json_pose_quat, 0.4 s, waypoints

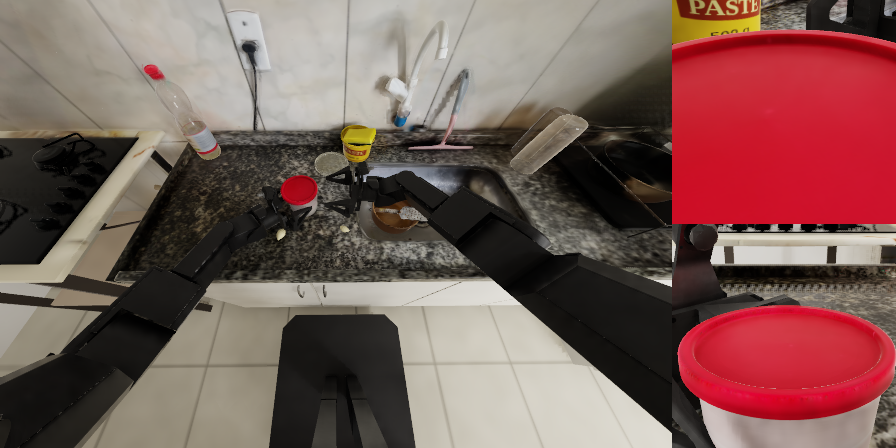R 580 41 88, 2 100 0, 100 -2 0, 98. L 579 133 47, 64 -76 -11, -77 -64 -1, 87. Base. Camera 219 24 520, 50 0 -87, -1 -100 0
{"right": {"position": [0.580, 0.041, 0.088], "rotation": [0.497, -0.504, -0.493, -0.506], "gripper": 0.098}, "left": {"position": [0.579, 0.133, 0.047], "rotation": [0.279, 0.673, -0.317, 0.607], "gripper": 0.087}, "base": [0.000, 0.000, 0.000]}

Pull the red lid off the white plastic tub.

{"right": {"gripper": 0.099}, "left": {"position": [0.578, 0.126, 0.046], "rotation": [0.283, 0.672, -0.319, 0.605], "gripper": 0.047}}
